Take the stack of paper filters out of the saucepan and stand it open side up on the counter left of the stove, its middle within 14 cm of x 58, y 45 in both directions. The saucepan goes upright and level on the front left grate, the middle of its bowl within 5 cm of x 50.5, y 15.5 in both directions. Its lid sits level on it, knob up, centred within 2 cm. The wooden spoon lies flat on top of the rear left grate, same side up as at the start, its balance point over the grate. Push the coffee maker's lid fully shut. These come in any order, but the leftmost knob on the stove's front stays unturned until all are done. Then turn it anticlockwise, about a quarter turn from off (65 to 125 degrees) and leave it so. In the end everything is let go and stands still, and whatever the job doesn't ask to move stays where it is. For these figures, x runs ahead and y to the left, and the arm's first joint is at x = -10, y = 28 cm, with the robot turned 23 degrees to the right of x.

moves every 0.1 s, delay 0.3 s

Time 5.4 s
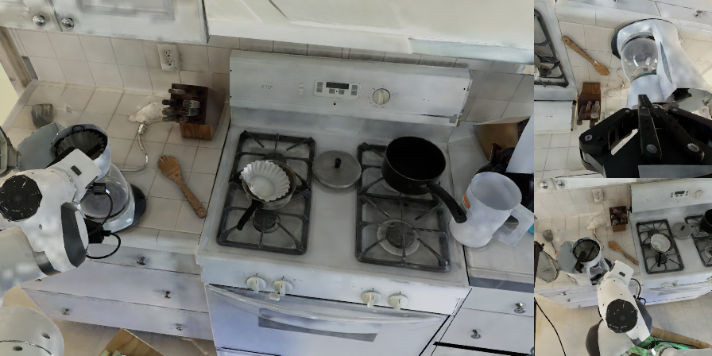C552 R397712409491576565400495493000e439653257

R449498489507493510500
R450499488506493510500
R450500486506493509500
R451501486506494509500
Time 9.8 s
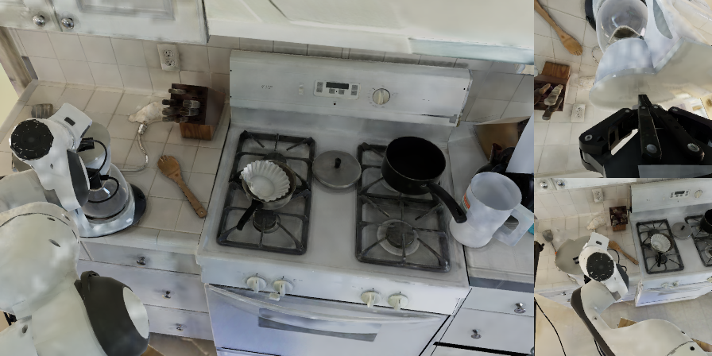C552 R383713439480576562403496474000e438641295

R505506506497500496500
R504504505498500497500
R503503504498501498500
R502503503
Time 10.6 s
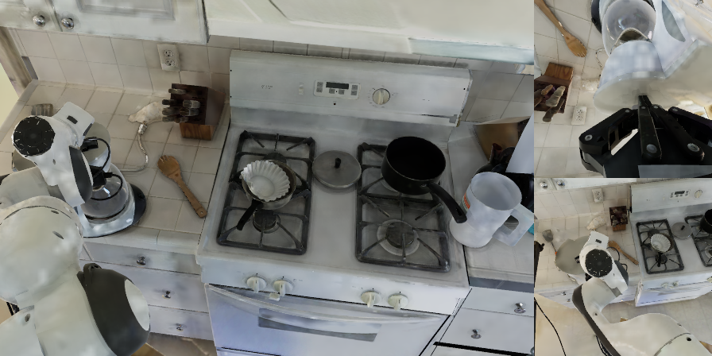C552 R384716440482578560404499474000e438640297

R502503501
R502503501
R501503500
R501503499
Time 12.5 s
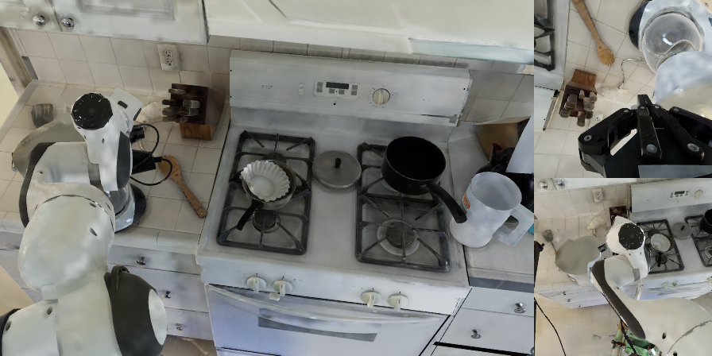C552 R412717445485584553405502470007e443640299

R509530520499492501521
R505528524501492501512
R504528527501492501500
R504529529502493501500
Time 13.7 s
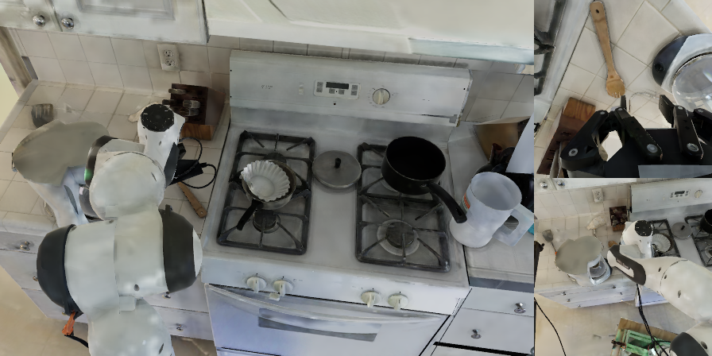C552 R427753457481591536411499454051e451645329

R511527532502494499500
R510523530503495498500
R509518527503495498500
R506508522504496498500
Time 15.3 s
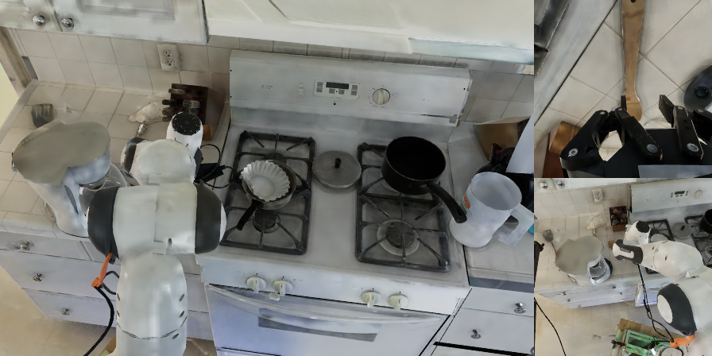C552 R434780469478594528417497445051e457659353

R502489509504498499500
R502489508504498499500
R501491507503499499500
R501493504
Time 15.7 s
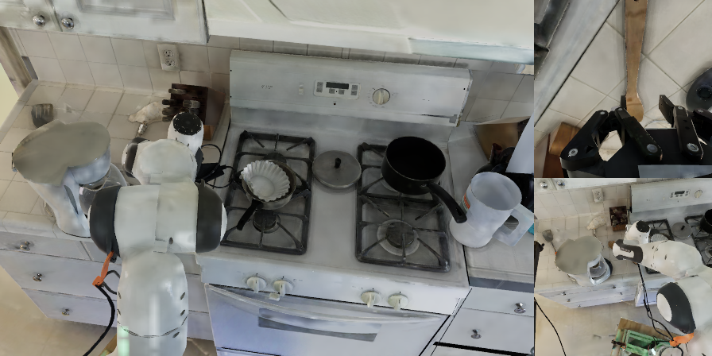C552 R434781470478594528417497445051e457659354

R500495502
R499497500
R498498499
R498498498
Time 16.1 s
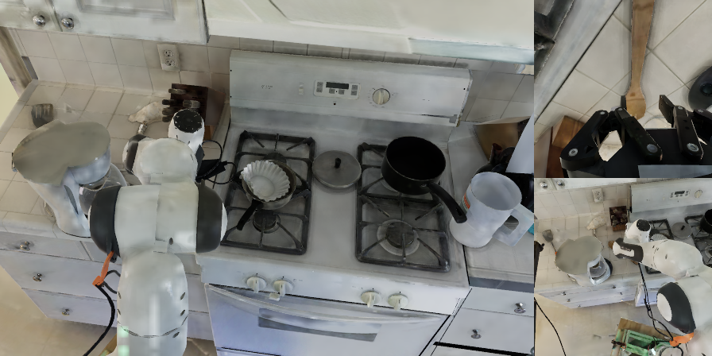C552 R435779472478593530418499443051e457659354

R499498497
R500499497
R500499497
R500500497
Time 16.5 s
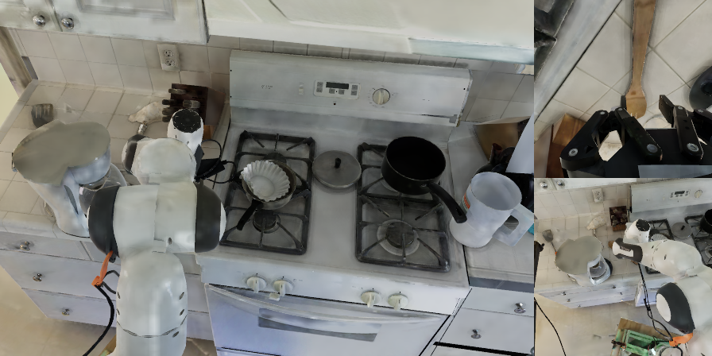C552 R435778473479593530418500443051e456659354

R500501497
R500501497
R500501497
hold
hold
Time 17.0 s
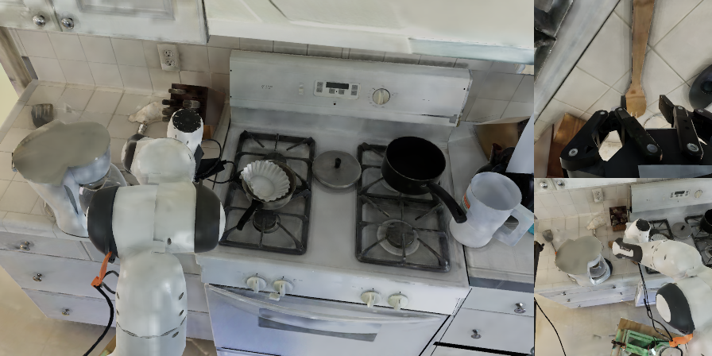C552 R435778473479593530417499444051e456659354

hold
hold
hold
R499515503
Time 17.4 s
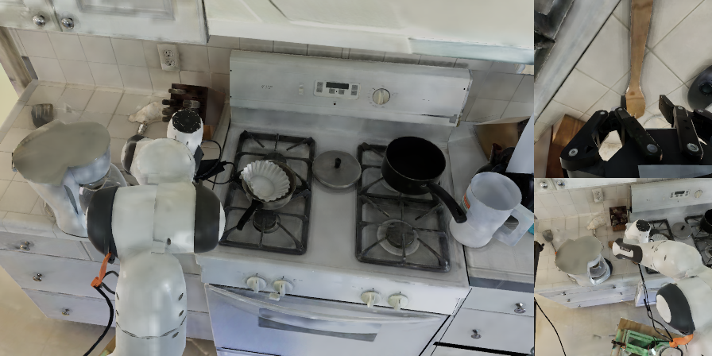C552 R435778472479593530417499444051e456659354

R499530505
R498538507
R497546510
R496549512
R496542513
R497533515
R497521516
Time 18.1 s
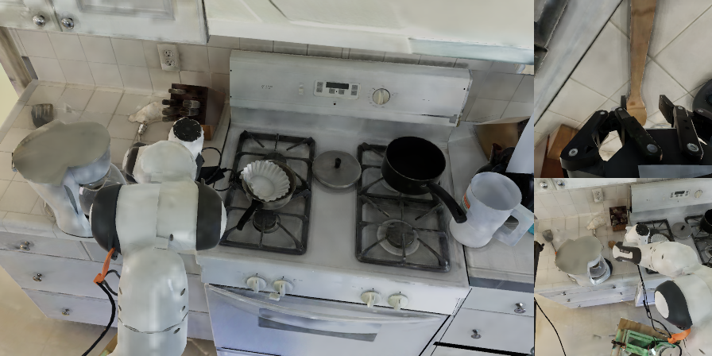C552 R434786471479593530417499444051e456662357

R498512515
R498507514501499500460
R499505513501499500460
R499506512501499500460
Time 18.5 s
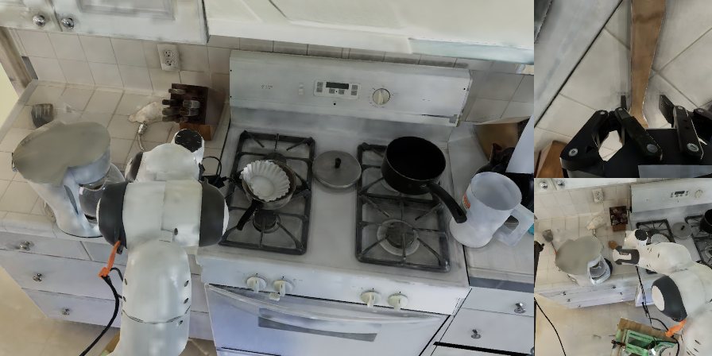C552 R434795471479593530417499444051e457666361

R499506511501499500462
R499507509501499500471
R499507507500499499476
R499507504500499499476
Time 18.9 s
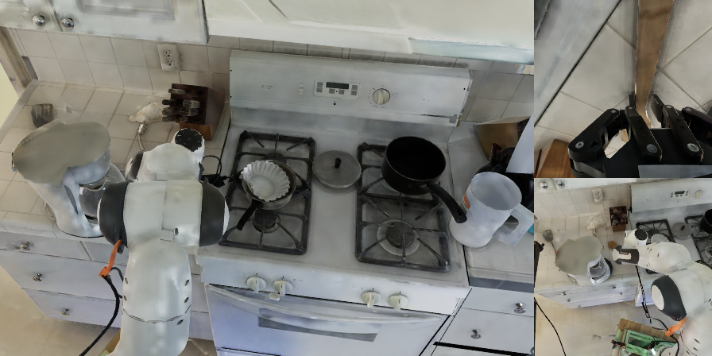C552 R434795473479593530417499444027e457667362

R499507503500499499476
R500507501
R500506499
R500506498
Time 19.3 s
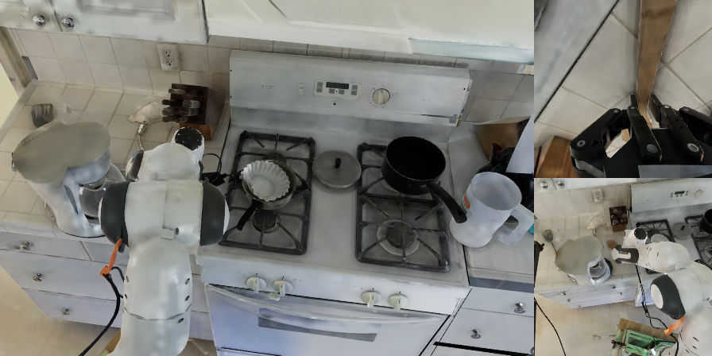C552 R434795475479593531418500443024e457668362

R500506498
R500487498
R500467498
R500446498
R500427496
R501421492
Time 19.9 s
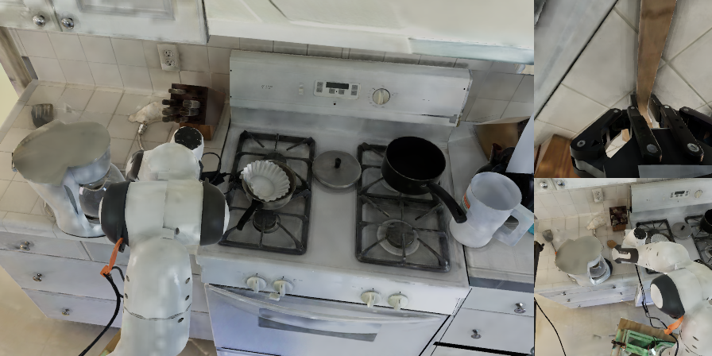C552 R433794476479592532418501443024e457668362

R501424489
R502446486497502500490
R503466485497502500490
R503483486497502500490
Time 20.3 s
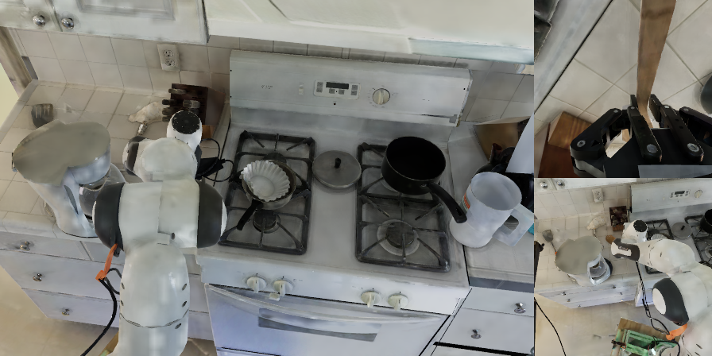C552 R433780478479592532418501442024e456663358

R504491486497501500490
R504492487
R504492487
R503491489
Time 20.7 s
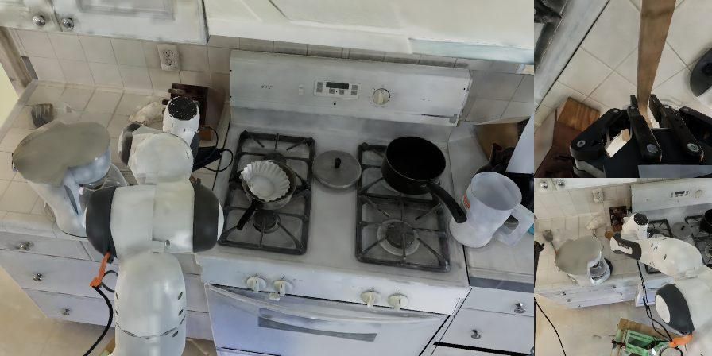C552 R433771478478592532418501443024e455659354

R503491490
R501492492
R500495495
R498499497
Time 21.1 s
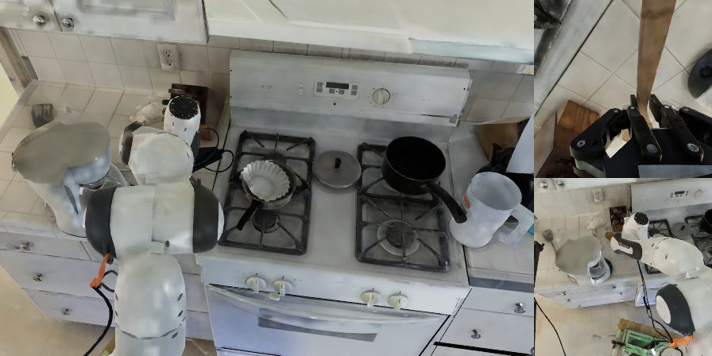C552 R433771476479593530418500443024e456658353

R498501500
R498502502
R499502503
R500501504
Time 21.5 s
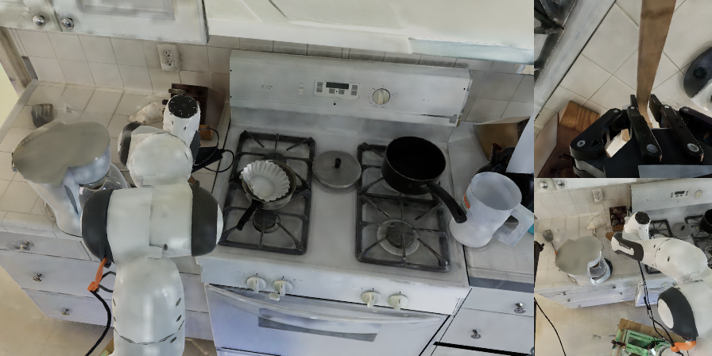C552 R434768474479593530418500443024e456656350

R500501504
R500501504
R500501504
R499501504
R499501504
R512498505501508500490
R525495506501516500490
R538493507501522500490
R545490507501526500490
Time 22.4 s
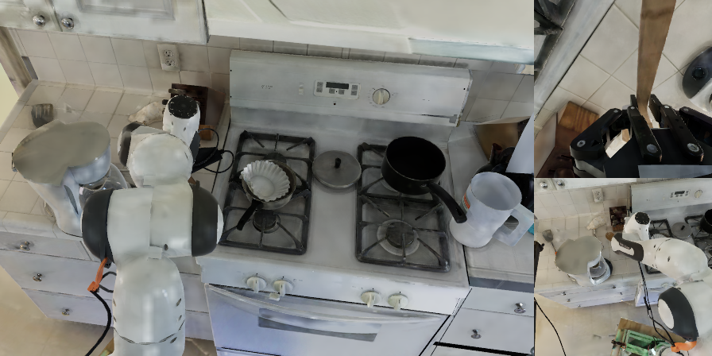C552 R434769474479593530417499444024e456656350

R546488507501527499490
R545486507501528499490
R541486509501528499490
R540486511501528499490
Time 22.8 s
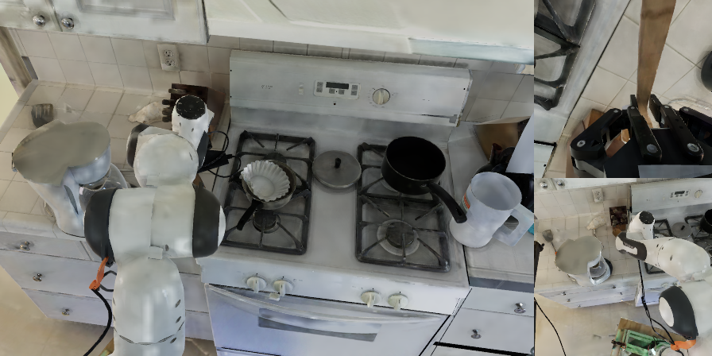C552 R444768476485593533407498462024e457656350

R540488514501528499490
R540489517501528499490
R540491522501528500490
R539496524500528500490
